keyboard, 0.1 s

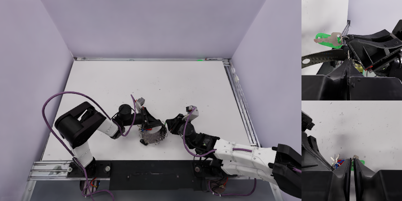R 97 741 327, -35 38 86, 82 57 9, 3. L 45 741 315, 96 19 20, 17 -98 10, 1. Camera 854, 0 86 52, 100 0 0

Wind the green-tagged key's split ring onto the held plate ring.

R> x3 L> x1
